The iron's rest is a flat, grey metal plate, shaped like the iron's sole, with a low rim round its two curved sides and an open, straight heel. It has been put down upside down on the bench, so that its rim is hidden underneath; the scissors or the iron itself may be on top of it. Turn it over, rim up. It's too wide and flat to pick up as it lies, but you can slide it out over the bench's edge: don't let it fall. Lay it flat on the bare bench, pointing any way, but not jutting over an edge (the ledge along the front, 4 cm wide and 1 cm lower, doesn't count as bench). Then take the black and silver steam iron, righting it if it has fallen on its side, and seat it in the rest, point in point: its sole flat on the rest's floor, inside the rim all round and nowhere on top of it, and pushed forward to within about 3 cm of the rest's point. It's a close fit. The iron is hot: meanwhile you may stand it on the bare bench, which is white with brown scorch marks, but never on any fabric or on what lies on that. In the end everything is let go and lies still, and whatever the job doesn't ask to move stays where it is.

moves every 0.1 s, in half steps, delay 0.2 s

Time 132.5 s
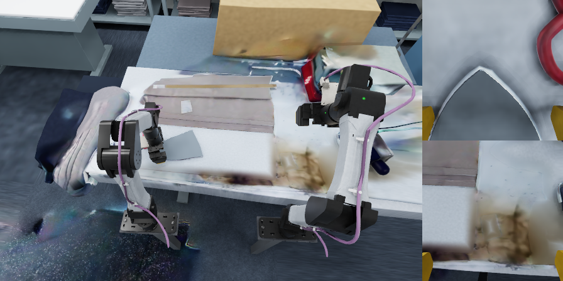C561 R582657353504588547600498496093 L442733365501600501472499596092

L501512488
L501510490
L499508492
L500508494
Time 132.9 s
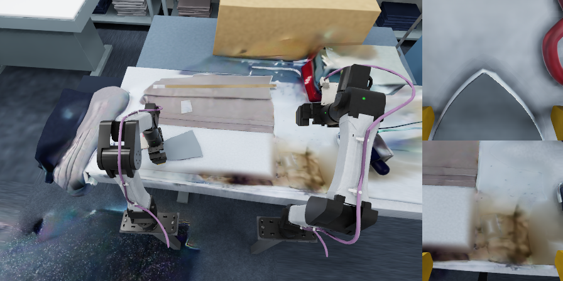C561 R582657353504588547600498496093 L442734365501600501472499596092

L500506494
L500506494
L500506494
L500506494
L501506492
L501508492
L500506494
L499506492
L499502492
L501496492
L501498492
L499498492
L506498496
L512498497
L512498497
L514498497
L520498501
L520498501
L520498501
L518498499
L518498499
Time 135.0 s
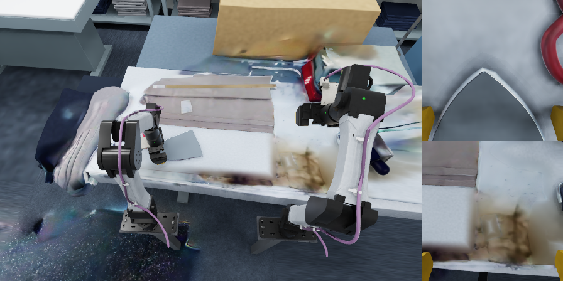C561 R582657353504588547600498496093 L442734365499600501473499596092

L518498499
L518500501
L518502499
L518502501
L518502501
L518502501
L518502499
L518502499
L518502499
L518502499
L518502499
L518502499
L518502499
L518502499
L518502501
L518502499
L518502499
L518502499
L518496499
L518490499
L518492499
L518492499
L518492499
L518492499
L518494499
L514498499
L508500497
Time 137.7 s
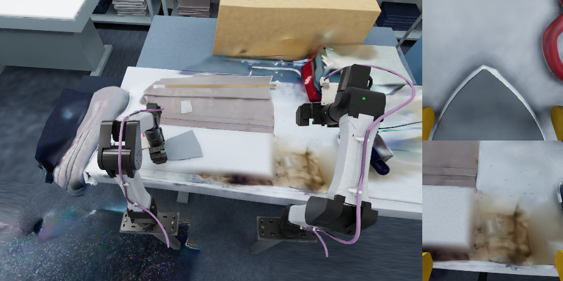C561 R582657353504588547600498496093 L442734365499600501473499596092

L504504498
L502504498
L502504498
L502504498
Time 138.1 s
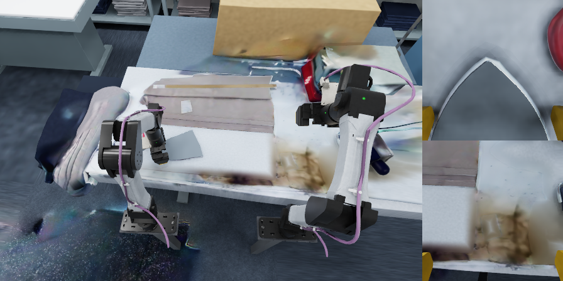C561 R582657353504588547600498496093 L444734365500600501472499596092

hold
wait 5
L500502500500500500491
L500502500500502500491
L500502500500500500482
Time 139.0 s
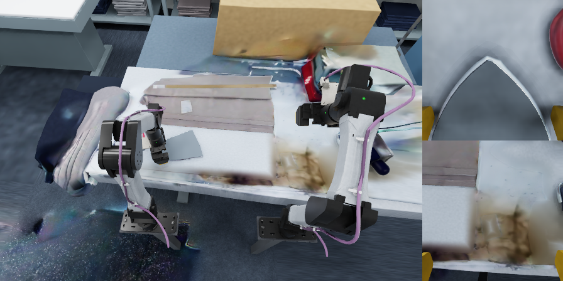C561 R582657353504588547600498496093 L444734365500600501472499596092

L498502500498500500482
L498502500500500500482
L498502500500500500491
L498502500500500500491
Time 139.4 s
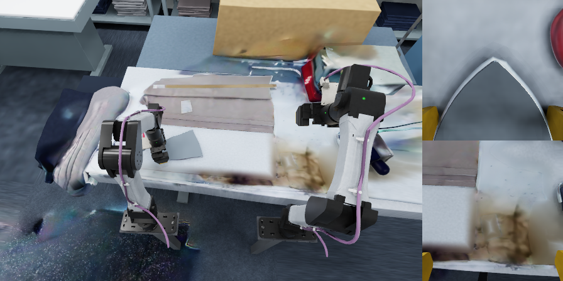C561 R582657353504588547600498496093 L444734365500600501472499596084

L498488500500500500491
L500474500
L500474500
L500476500
L500476500
L500476500
L500476500
L498476500
L498476502
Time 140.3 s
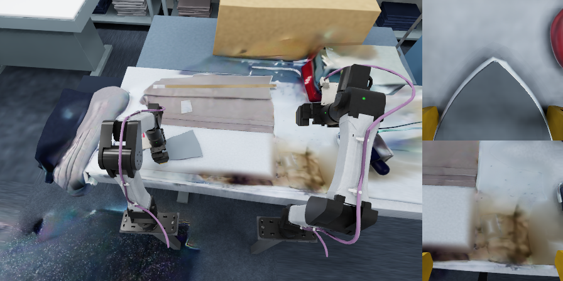C561 R582657353504588547600498496093 L444734364500600501472500596084

L501480508
L501482512
L501486512506500500490
L499492508
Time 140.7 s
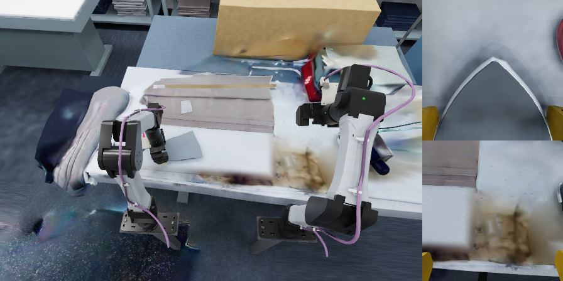C561 R582657353504588547600498496093 L444732363500600498472502596084

L500498504
hold
hold
L516500507500512500490
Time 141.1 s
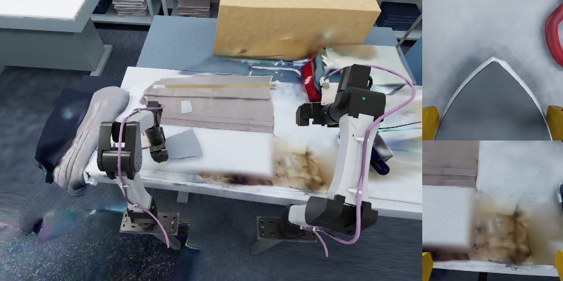C561 R582657353504588547600498496093 L444731364500600500472500596084

L533500512500522500490
L547502517500534500490
L555506515498540500490
L555512511496542502490
L553520509492542503490
L551524509492544503490
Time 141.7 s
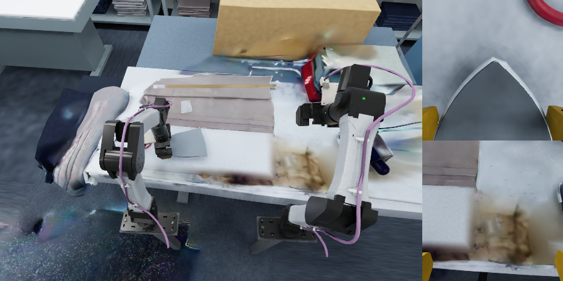C561 R582657353504588547600498496093 L450728367501600504483496599084

L551524511492546503490
L553522511492548503490
L555522513492550503490
L555524511492550504490
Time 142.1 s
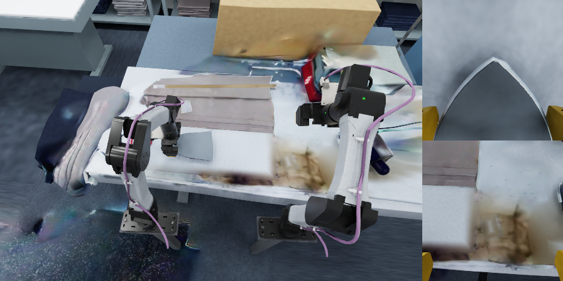C561 R582657353504588547600498496093 L460728371501600504507496600084

L555524509490550505490
L555526507490552505490
L557526508490552505490
L559526506492552504490
